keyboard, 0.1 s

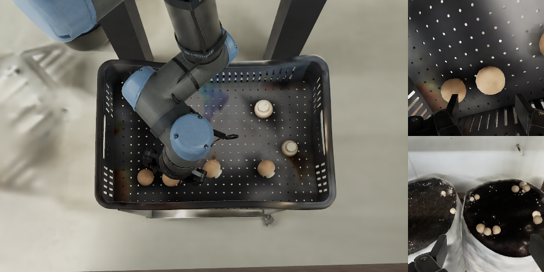R 298 520 1004, -4 54 84, 100 1 4, 88. L -95 1163 129, -21 97 -11, 92 16 -37, 64. Camera 1892, -1 98 19, 100 1 0

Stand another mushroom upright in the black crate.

L> e2
